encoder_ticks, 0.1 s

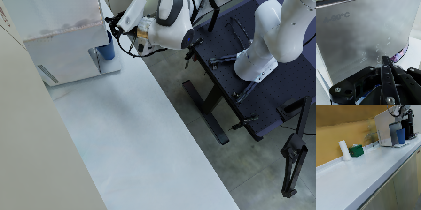R joints -13 -7 -13 -131 -110 147 -57, 547 -348 283, 49 -80 -35, -85 -52 -1, 1. Camera 674 239 1082, -14 -25 -96, -86 50 0
1898,1968,1897,553,801,3726,1404,1

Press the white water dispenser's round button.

1904,1924,1907,494,784,3704,1422,41
